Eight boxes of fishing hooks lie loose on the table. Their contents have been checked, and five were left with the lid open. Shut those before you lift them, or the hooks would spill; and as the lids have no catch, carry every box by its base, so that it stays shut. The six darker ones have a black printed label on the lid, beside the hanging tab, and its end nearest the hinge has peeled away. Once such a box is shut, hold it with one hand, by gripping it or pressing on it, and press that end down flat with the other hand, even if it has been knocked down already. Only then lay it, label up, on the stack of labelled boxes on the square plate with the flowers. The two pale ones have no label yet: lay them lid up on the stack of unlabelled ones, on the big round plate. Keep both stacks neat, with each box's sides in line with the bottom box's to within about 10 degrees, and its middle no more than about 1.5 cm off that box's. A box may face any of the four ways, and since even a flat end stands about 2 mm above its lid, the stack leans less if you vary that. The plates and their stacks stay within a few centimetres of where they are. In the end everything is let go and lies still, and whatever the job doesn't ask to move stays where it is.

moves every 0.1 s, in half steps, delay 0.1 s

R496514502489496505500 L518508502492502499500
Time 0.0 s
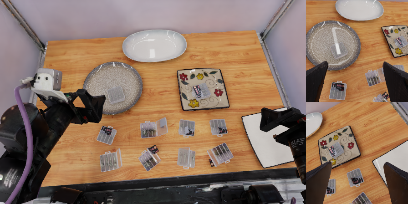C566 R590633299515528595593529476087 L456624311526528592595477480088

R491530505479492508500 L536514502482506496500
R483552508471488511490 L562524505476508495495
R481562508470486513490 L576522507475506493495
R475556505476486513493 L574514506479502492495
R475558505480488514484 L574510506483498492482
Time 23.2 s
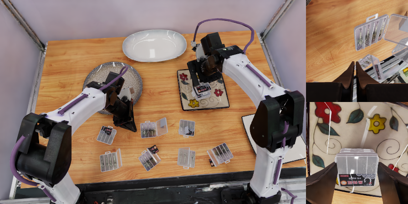C566 R552687355489594532595500532065 L484692303548587492588452504000

R506522487
R506520487
R506518485
R506518485
R506516485
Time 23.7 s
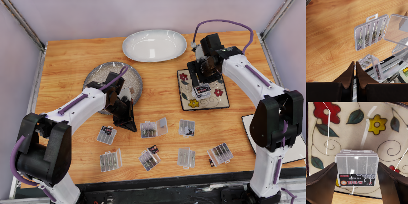C566 R552688354489594532595500532065 L484692303548587492588452504000

R503510490
R502504496
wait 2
R500504500
R500506500
R500510500
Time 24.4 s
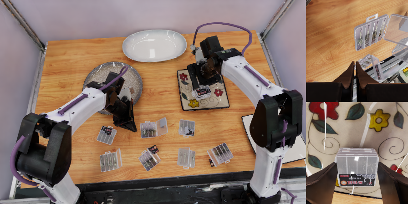C566 R553690353489595530595501532065 L484692303548587492588452504000

R500512500
R500510500502502500522
R500506502502502500522
R500504500500502500520
R498498504
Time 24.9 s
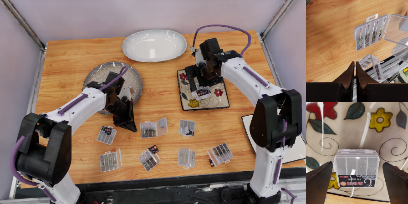C566 R553692352490595529595500532085 L484692303548587492588452504000

R498496504
R497496506
R500496504
R497478510506500503500 L500508500
R496458514510500503500 L502516500
R496432514511502505500 L504522498
R494406513511502505500 L506528499
R489386495513508514500 L504534496
R483376472512514519500 L505538493
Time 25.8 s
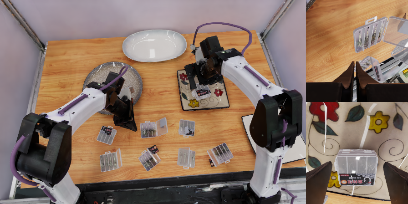C566 R552689354489594531595501532086 L484692304548587493587452504000

R486392462510516521500 L503534492
R475408441509518525491 L503532490
R465432423507518529491 L503528490
R458454411505520531493 L503528490
R450458414508522535484 L503528490
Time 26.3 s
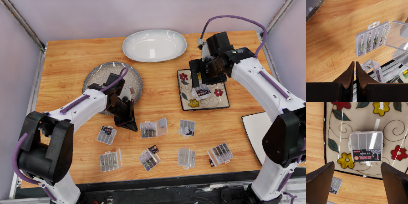C566 R550676345483592536597509523078 L485694304549587494587452504000

R444456425514524538485 L503526490
R447460436516524536489 L501524490
R447468439516522538487 L501522488
R444476441516522538487 L501522488
R455480457512520534490 L501518488
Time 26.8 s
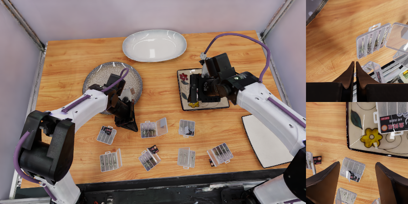C566 R542675328474588540596523513056 L485696304549587494587452504000

R453482456512520534489 L501512494
R450484460512520534490
R453494452512520536484
R453494452510518533491
R456494467512518534487
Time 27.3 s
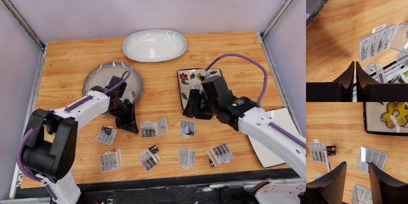C566 R534679315465583544593537504036 L485698302548587492588452504000

R459494475512518532493
R464498482511518529489
R467498486511518527493
R470496495511516525490
R472496499513516524494
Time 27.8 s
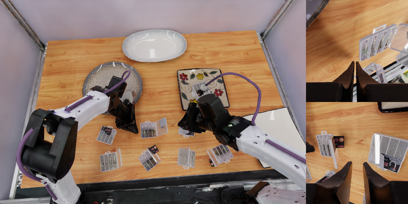C566 R528684306458578546587549498020 L485698302548587492588452504000

R475494503511514523492
R479496508511514523495
R481494510511514523494
R483496512512512521500
R486494513510510517500
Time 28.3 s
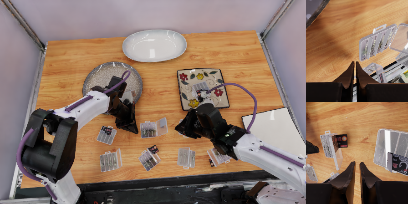C566 R524688304453573550582557493008 L485698302548587492588452504000

R488496515508508515500
R490502513507508513500
R493504509505506511500
R495508507503506508500
R493506509505506509500
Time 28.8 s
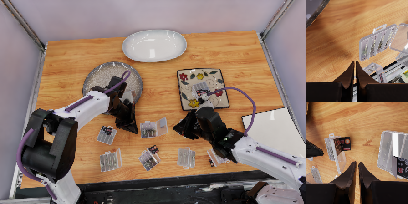C566 R523689305450569553578562491006 L485698302548587492588452504000

R493504509505504509493
R495506506503504506493
R497500506504504504500
R497496506504502504500
R500496504504502504500
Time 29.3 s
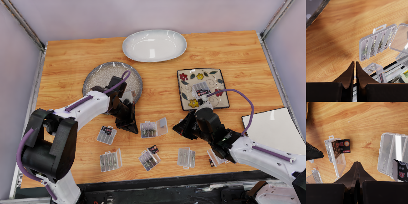C566 R522691306450568554576564490000 L485698302548587492588452504000

R500496504
hold
hold
hold
hold
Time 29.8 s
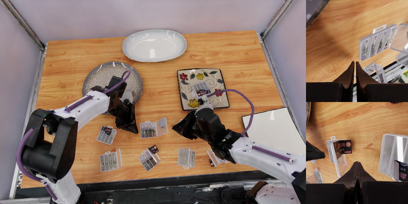C566 R522690306449566555575565491000 L485698302548587492588452504000

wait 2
L500502500
L500504500
L500508500
R500500502 L502512500
L502514500
L502518502
L502518502
L504520502
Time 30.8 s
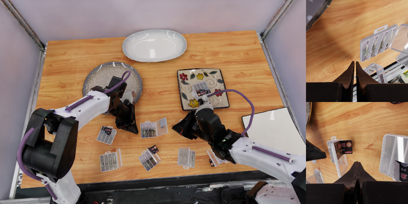C566 R521690306449566555575566491000 L485699302548588491588453505000

R498500504 L504520502
L504520502
R488498503 L504522500
R476496501 L504522500
R458492501 L502524498
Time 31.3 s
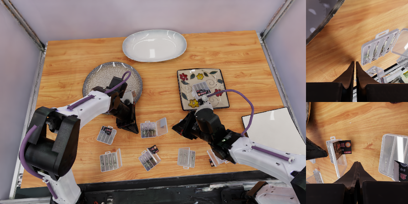C566 R521691306449567554575565491000 L486700303548587492588452505000

R441486501 L502522498
R431482504 L502520496
R433482506 L502520496
R435484507502506500500 L502522496
R439486507502506500500 L502522496
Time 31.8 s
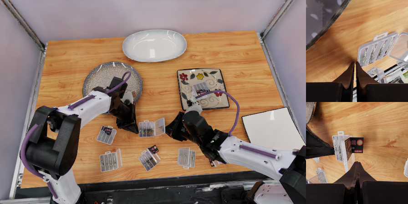C566 R510690304447566553575565493000 L486701303548587492588452505000

R439490503500506500500 L502520496
R439494501500506500500 L500520498
R442504499500506498500 L498520496
R444512496500506498500 L498520496
R451520490 L500518498
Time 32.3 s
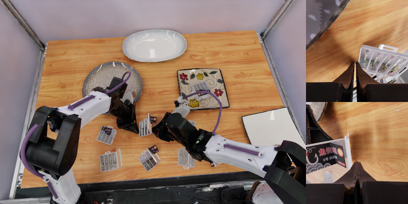C566 R499690303448566554575565493000 L486701303549587492587451506000

R459522493500506500500 L500516498
R470512503502506502500 L502502504506502501500
R475502509504506504500 L503488508510502501500
R480496514505506507500 L503474510510502501500
R484492514505506507500 L505462511510502501500
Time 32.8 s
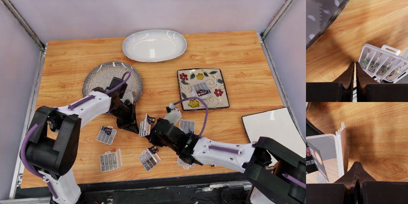C566 R494697300450569553577563491000 L486701303549587492587451506000

R484494512506504505500 L505454511510502501500
R489494511506502505500 L505448511510502501500
R489496509 L510448517508502499500
R491498507 L514454522506502499500
R493504507 L517460526
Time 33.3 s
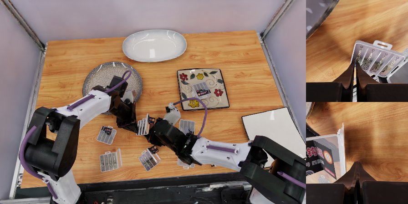C566 R493697301449567554576565491000 L486698304548588492588453505000

R495506506 L516470522502502500500
R498508504 L512480516
R498508504 L511490509496502502500
R500506502 L508496503
R502506502 L506496501
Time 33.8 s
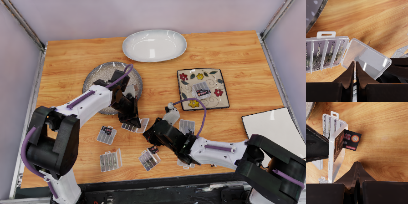C566 R492698301448566555575566492000 L488695308548587493588452504000

R502506500 L506492501
R504506500 L506490503
R504506500 L506492505
R504506500 L504496502
R504506500
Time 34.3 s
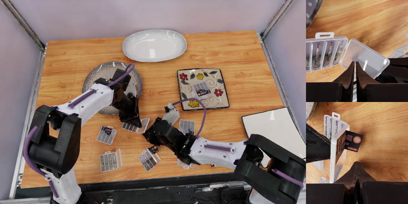C566 R491698302448565555575566492000 L489694308548587492588452504000

R502506498
R504506498
R504506498
R504506498
R504506498
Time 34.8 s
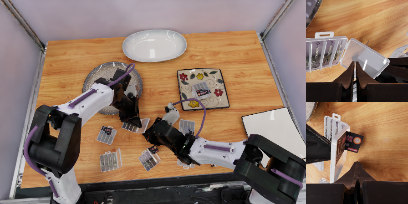C566 R491698302448565556574566492000 L489694308548588492588453504000

R504506498
R504506498
R504506498
R504506498
R504506498
R502506498
R502504496
R502504496
R504504498
R504504498
R502504498
R502504496
R502504496
R506490501500500500500 L489496505
R510476503502500502500 L479492508
R519460506504492498500 L460490516508496501500
R526444505507482495500 L442490517516492504500
R534434506509472489500 L421490523528488505500
R531424510513462489500 L411488524538486506500
R519426506515460494500 L412480528545486507500
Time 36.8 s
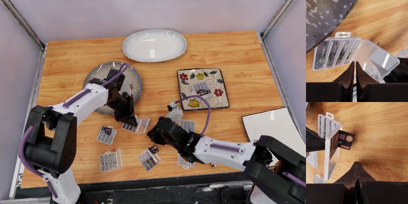C566 R497697302451569553579561495000 L482695309546589497589454507000

R510434501515460496500 L417478539552488506500
R496442502514468502500 L440484533542494505500
R485450504513476506500 L448496530532498504500
R479452512513484512500 L456504529524500503500
R476448517512490516500 L463506520518500502500
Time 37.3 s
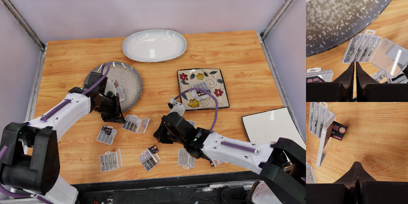C566 R503696300449574545584553508000 L471694313543589516590456505000

R476452519512492516500 L468512512514500502500
R475456521512494516500 L477518509510502501500
R475456521512494516500 L483516504508504501500
R475458521512496516500 L485518504508502501500
R475458521512496517500 L486522500
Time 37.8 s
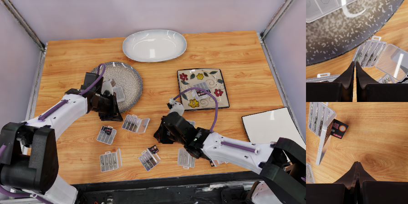C566 R503696299449574544584553510000 L469695316543588521590456503000

R475458521512496517500 L486526496
R475460521512496516500 L488526497
R477460522512496516500 L488526499
R480462520511496513500 L488526499
R482468516509496511500 L488526497
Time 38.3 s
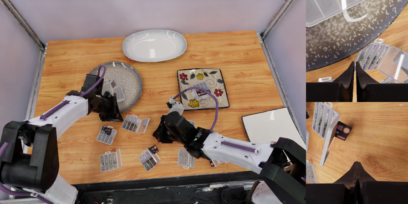C566 R501695300447572545583555512000 L469698316543588521590456503000

R487472511507498509500 L490526497
R489478507505498507500 L490522497
R491480505504500504500 L490520497
R494484503 L490518497
R496486504 L491516495
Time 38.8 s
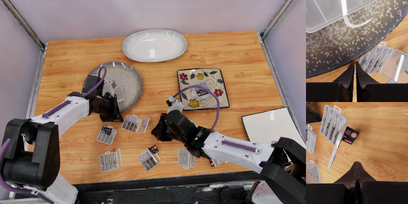C566 R500692302444568546581557514000 L469700316543588522590456503000

R496490502 L491514495
R498496500 L489514495
L491514493
R500504496 L489514493
R500504496 L489512493
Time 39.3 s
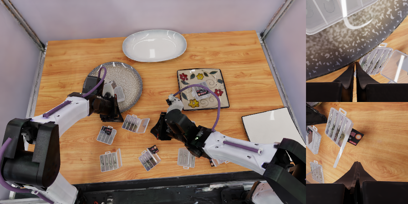C566 R499691302443567547580558515000 L469700316543587522589455502000

R500504496 L489512493
R500504498 L489512493
R500504498 L489512493
L489512493
R500504498 L489512493
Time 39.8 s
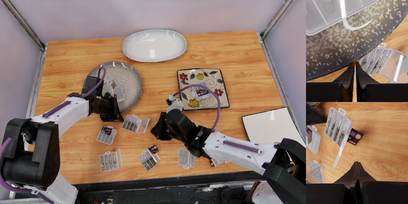C566 R499691302443567547580558515000 L469700316544587523589454502000

L489512493
R491504505 L489512493
R481504510 L489512493
R470506517 L489512493
R466516518 L489512493
R468530514496500496500 L489512493
R470534513495500493500 L489512493
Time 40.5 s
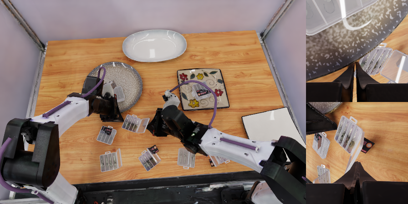C566 R494688306441565548579560516000 L469700316544587523589454502000

R470526513495502493500 L489512493
R468516512496502496500 L489512493
R477516507496502496500 L489512493
R483520504496502496500 L489512493
R490524503495504493500 L489512493
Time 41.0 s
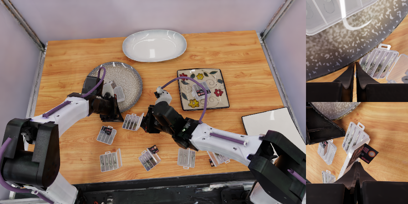C566 R488687308440565547578560517000 L469700316544587523589454502000

R489524505495504493500 L489512493
R487522505497504494500 L489512493
R487522505497504494500 L489512493
R487524505497504494500 L489512493
R490526503497504494500 L489512493
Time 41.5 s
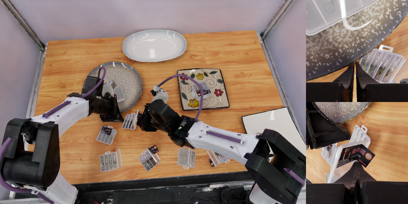C566 R485686309441565547578560516000 L469700316544587523589454502000

R496526502497504494500 L489512493
R500528500497502494500 L489512493
R504530500497502494500 L489512493
R504528500497502494500 L489512493
R502528500497502494500 L489512493
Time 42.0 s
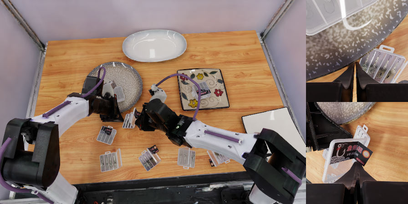C566 R484686309441565547579560516000 L469700316544587523589454502000

R502528500497502494500 L489512493
R502526500496502496500 L489512493
R504518500 L489512493
R502506500 L489512493
L489512493
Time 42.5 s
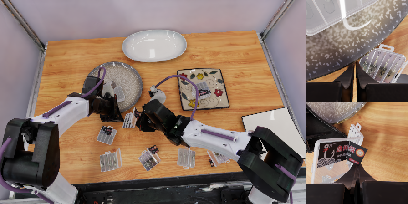C566 R484689309443568546580558515000 L469700316544587523589454502000

L489512493
L489512493
R506502499 L489512493
R513506495 L489512493
R519510494 L489512493
R525512491 L489512493
R527508489 L489512493
R527498491 L489512493
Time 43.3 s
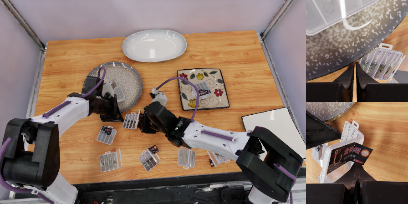C566 R487693308445570545582556513000 L469700316544587523589454502000

R527488493506500505500 L489512493
R529476497505500507500 L489512493
R528470501507500509500 L489512493
R530468503507500509500 L489512493
R532470506507498509500 L489508495
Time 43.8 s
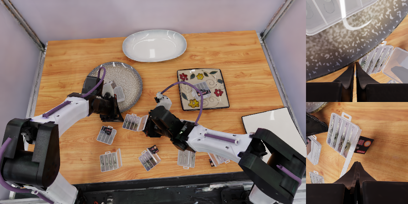C566 R491695306445571545582556513000 L469700316544587523589454502000

R532474504505498507500 L490502497504502504500
R524474503505496507500 L490482503506502503500
R518476502506494505500 L491460507510502503500
R512478501506494505500 L491436505510502501500
R508480501506494505500 L494412503510504499500
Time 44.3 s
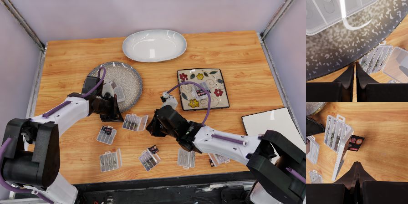C566 R495694306446570547582556511000 L469700316544587522589455502000

R508480499504494504500 L502412502514512487500
R508480499504494504500 L512426501517520478500
R508480501506494505500 L519452490516524468500
R506482501506496505500 L526470483512528463500
R502488500 L524486483512524467500
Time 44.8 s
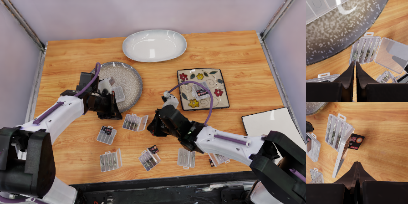C566 R496692306444568547581557513000 L469692316550583524586449495000

L521498488511518475500
L516510498510512481500
R500504498 L514520502510508487500
R502504500 L512522503507506489500
R502504500 L508518501505506491500
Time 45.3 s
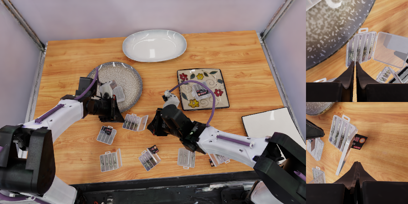C566 R496691306442567547580558515000 L471695314559578522581442487000

L508510503505506491500
L509506505505506491500
L508508503505504491500
L508510499503504490500
L506510499503504490500
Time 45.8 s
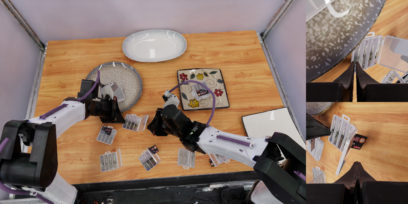C566 R496691306442567547580558515000 L471699314560577522580442486000

L506510499503504492500
L504512498503504494500
L500516496
L499516494
L497516492
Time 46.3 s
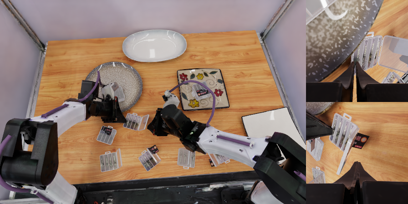C566 R496691306443567547580558515000 L473699315563574524578439484000

L495516491
L495516489
L493516489
L493516489
L493516489
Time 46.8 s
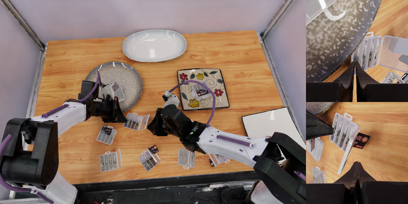C566 R496691306443567547580558515000 L473699316564573524577439483000

L493516489
R491500505 L493516489
R483498512 L493516489
R472494517500498498500 L493516489
R461488522502498496500 L493516489
R453482521509492489500 L491516489
R454482517516488480500 L491516489
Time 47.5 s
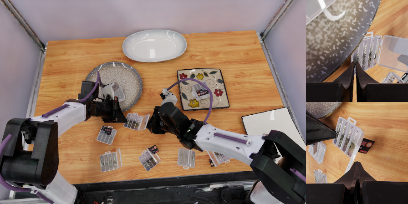C566 R493690309442567547580558515000 L473699316564573524577438483000

R454488513526482471500 L493516489
R453496507530478465500 L493514489
R457504505531478461500 L493514489496500504500
R465508506531480459500 L493516489496500504500
R477508507526484465500 L493514489496500504500
